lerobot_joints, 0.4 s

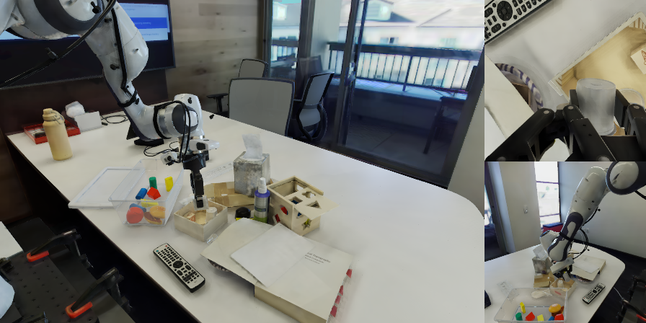R joints 15 48 -8 -102 -13 135 52, 577 35 109, -20 -28 -94, 52 78 -34, 38. Camera 41 -599 649, 69 58 -43, 64 -77 -1
{"j1.pos": 15.4, "j2.pos": 48.3, "j3.pos": -7.8, "j4.pos": -101.8, "j5.pos": -12.6, "j6.pos": 135.1, "j7.pos": 52.2, "grip.pos": 43}

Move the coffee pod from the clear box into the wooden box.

{"j1.pos": 15.0, "j2.pos": 53.4, "j3.pos": -7.9, "j4.pos": -99.1, "j5.pos": -12.5, "j6.pos": 137.5, "j7.pos": 52.7, "grip.pos": 0}
